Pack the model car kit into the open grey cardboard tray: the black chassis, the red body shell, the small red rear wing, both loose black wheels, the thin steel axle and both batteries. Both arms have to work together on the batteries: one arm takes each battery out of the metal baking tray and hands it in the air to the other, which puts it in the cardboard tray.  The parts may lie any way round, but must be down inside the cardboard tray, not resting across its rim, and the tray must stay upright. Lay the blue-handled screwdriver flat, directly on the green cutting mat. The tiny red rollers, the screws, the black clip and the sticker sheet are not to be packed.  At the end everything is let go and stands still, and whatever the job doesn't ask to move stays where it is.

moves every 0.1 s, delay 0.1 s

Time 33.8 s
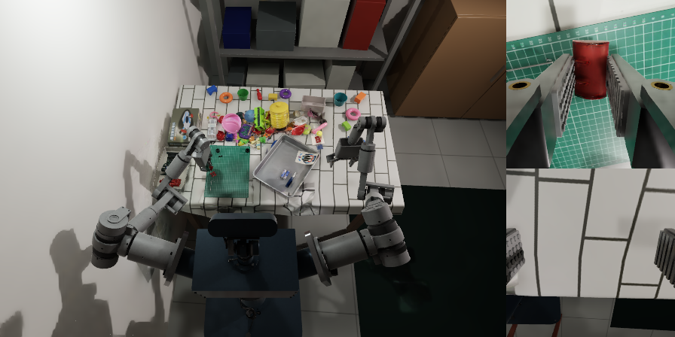C562 R600798413500600500600500503082e612768365 L439809418502600507519493598022e406769364

L428506499496493501500e482509491
L440505495497494501500e485508492
L455504493498495501500e488506494
L475503494498497500500e494503496
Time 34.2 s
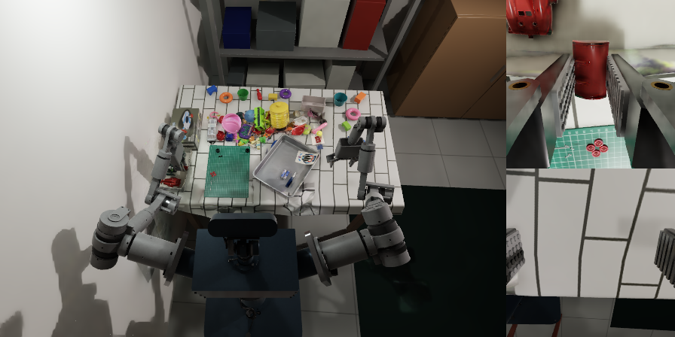C562 R600798413500600500600500503082e612768365 L410811418500600502510498599022e399772360

L491502498e498501499
hold
hold
hold
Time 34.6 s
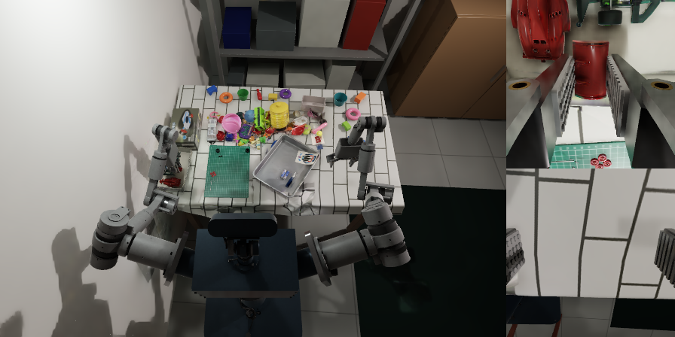C562 R600798413500600500600500503082e612768365 L406811416500600501508499600022e397773359

hold
L500506500
L500511500
L500513499
L500514499
L500511499e490503496
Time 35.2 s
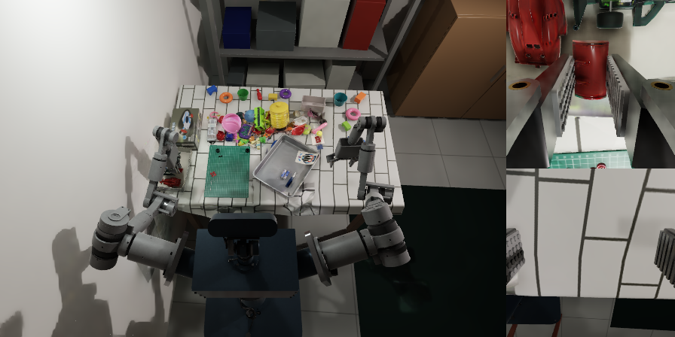C562 R600798413500600500600500503082e612768365 L405815417500600501508499600022e396775358

L500510499e488502496
L498513500
L499514500
L500514499
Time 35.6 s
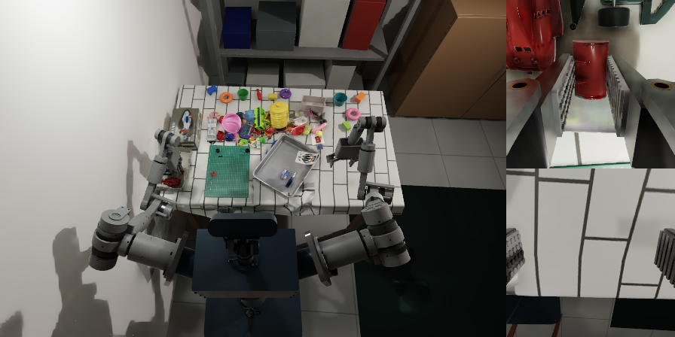C562 R600798413500600500600500503082e612768365 L406821417500600501509499600022e393776356

L500510499
L500506499e491500498
L500505500e490500499
L497503500500500501514
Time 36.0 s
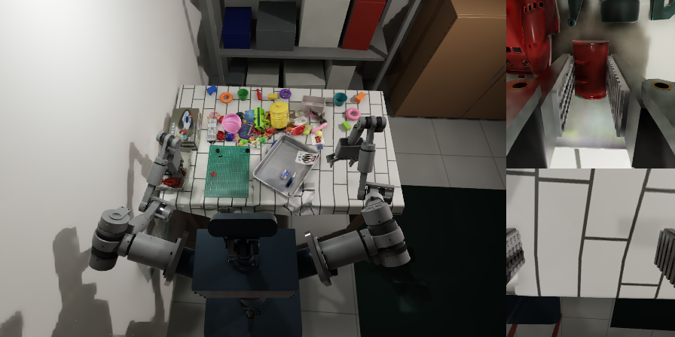C562 R600798413500600500600500503082e612768365 L406824417500600501509499600022e392777354

L499500499500500500508
L500500500500500500505
hold
hold
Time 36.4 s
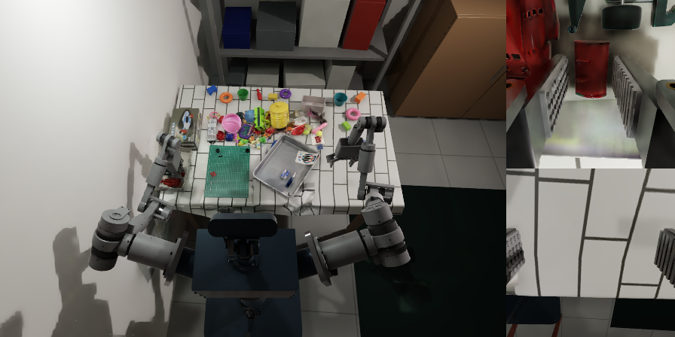C562 R600798413500600500600500503082e612768365 L406825416500600501509499600030e391777354

hold
L500494500
L500488500
L501486501
L501486501
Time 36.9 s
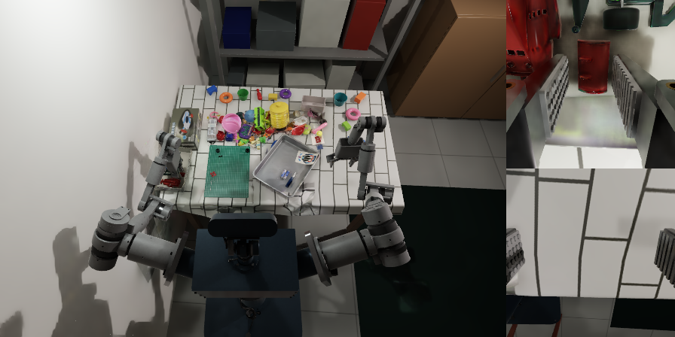C562 R600798413500600500600500503082e612768365 L405822416499600500509500600030e391776355

L500490501
L500490501e493496505
L500487500e493494506
L499486501
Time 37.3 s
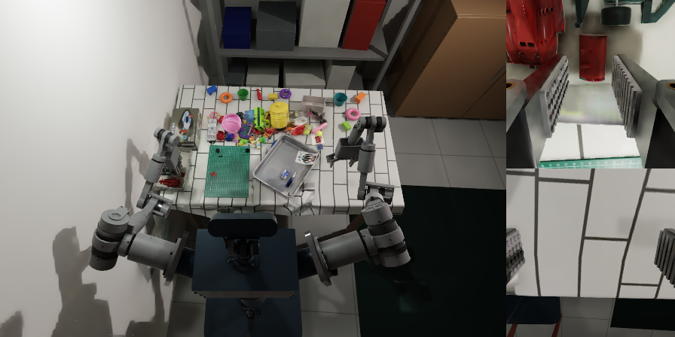C562 R600798413500600500600500503082e612768365 L406817416500600500509500600030e390774358

L500486501
L500486501
L500490501
L501490501
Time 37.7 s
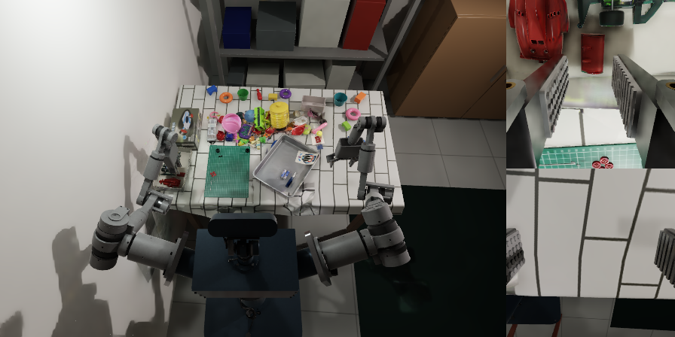C562 R600798413500600500600500503082e612768365 L405811416499600501509500600030e390772360

L501488500
L500486501
L500486501
L500486501
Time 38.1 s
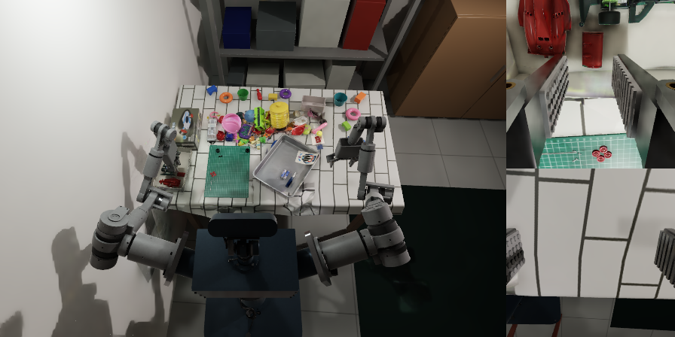C562 R600798413500600500600500503082e612768365 L405806416499600500509500600030e391770363

L500490501e496495505
L501496501e495497502
hold
hold
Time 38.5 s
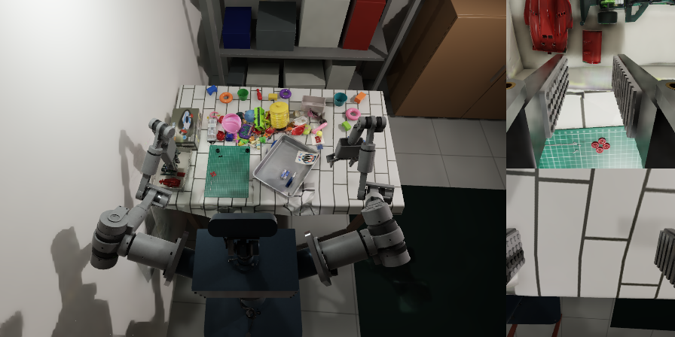C562 R600798413500600500600500503082e612768365 L406803416500600500509500600030e390768364

hold
L501501500500502500500e500501499
L504503499500505500500e502502498
L509505497500510500500e505503497
L514507495500516500500e508505496
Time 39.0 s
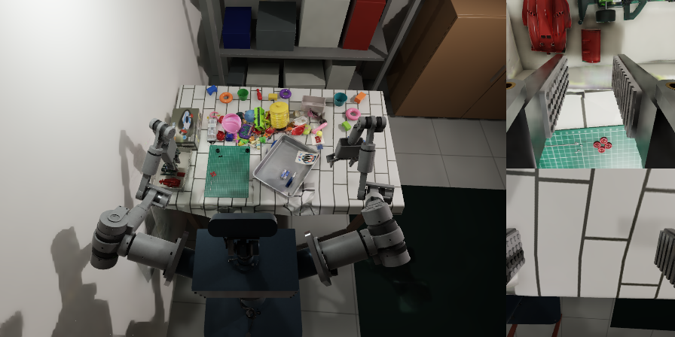C562 R600798413500600500600500503082e612768365 L406803416500600501514499599030e390768364

L518509493499520501500e510506494
L521511492499523501500e512506494
L523512491500525500500e513508492
L526513489499527500500e514508491
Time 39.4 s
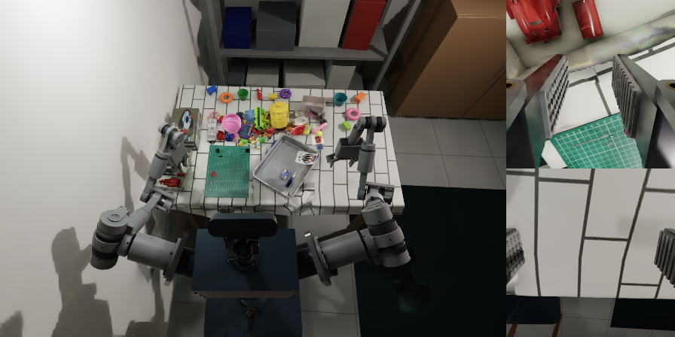C562 R600798413500600500600500503082e612768365 L415807413499600501545500589030e395771362

L528513488499529500500e515507491
L528512488500530500500e515508490
L528512487500530500500e516507489
L529511486499530500500e516506490
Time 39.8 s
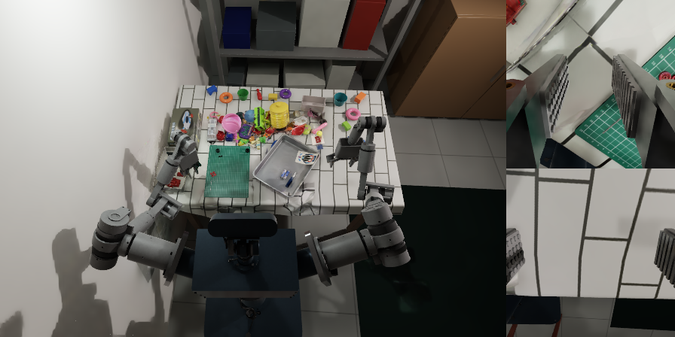C562 R600798413500600500600500503082e612768365 L426812409499600500580501560030e401774358

L528510486499529499500e515506490
L526509487500526499500e514506490
L524508487500523500500e512505491
L521506489500521500500e510504492
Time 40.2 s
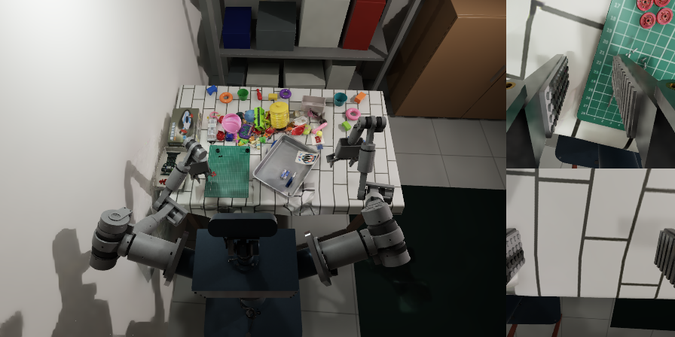C562 R600798413500600500600500503082e612768365 L438817403499600500598501522030e407776354

L516505491500517499500e509503493
L512503493500512499500e506502495
L507502496500507500500e504501497
L503501499e502500499
